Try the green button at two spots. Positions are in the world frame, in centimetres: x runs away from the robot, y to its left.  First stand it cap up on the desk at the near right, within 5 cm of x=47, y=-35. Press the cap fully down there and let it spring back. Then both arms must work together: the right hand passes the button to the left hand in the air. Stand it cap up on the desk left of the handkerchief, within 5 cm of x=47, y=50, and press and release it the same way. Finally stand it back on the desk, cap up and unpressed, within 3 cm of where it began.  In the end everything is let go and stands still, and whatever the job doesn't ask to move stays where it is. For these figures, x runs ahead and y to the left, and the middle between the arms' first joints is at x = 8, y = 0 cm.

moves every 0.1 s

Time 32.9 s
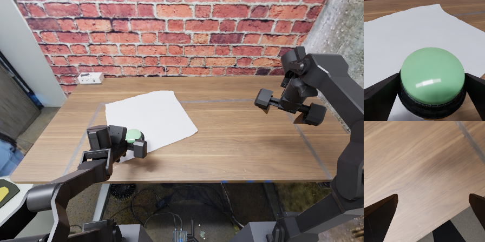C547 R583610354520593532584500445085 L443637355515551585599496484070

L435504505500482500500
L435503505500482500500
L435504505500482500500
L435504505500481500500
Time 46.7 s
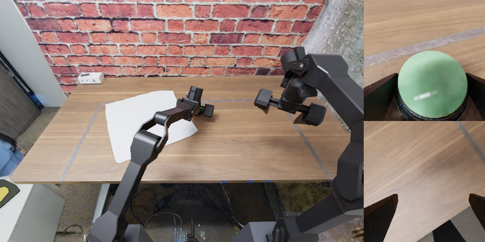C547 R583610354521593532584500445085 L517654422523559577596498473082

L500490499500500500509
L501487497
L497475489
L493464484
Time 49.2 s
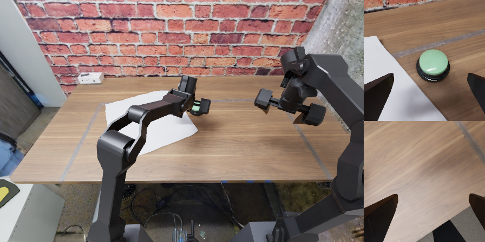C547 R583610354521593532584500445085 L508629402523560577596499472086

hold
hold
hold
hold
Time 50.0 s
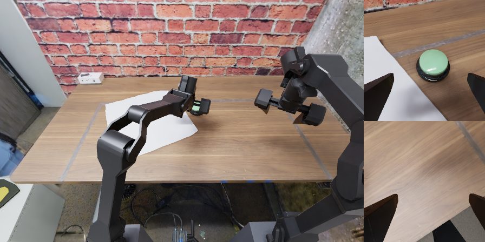C547 R583610354521593532584500445085 L508629402523560577596499473086

done
